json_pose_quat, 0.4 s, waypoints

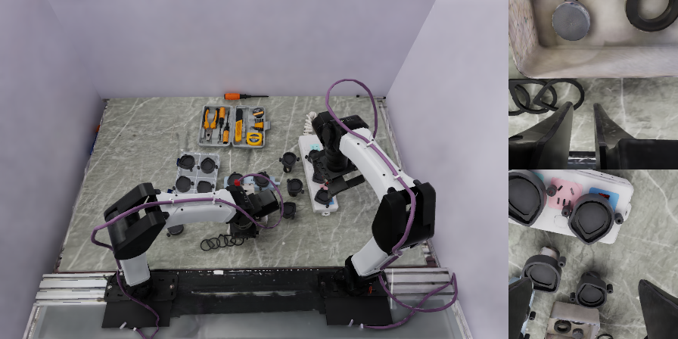R 268 -235 140, 7 -24 -97, -95 -31 1, 88. L 145 12 32, 26 0 -97, 3 -100 1, 17. Camera -185 -1 953, 52 -2 -85, -2 -100 1
{"right": {"position": [0.268, -0.235, 0.140], "rotation": [0.080, 0.805, -0.580, 0.098], "gripper": 0.088}, "left": {"position": [0.145, 0.012, 0.032], "rotation": [0.003, 0.991, 0.016, 0.129], "gripper": 0.017}}

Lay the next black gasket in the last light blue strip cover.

{"right": {"rotation": [0.079, 0.805, -0.579, 0.100]}, "left": {"position": [0.145, 0.013, 0.020], "rotation": [-0.012, 0.992, 0.011, 0.124]}}
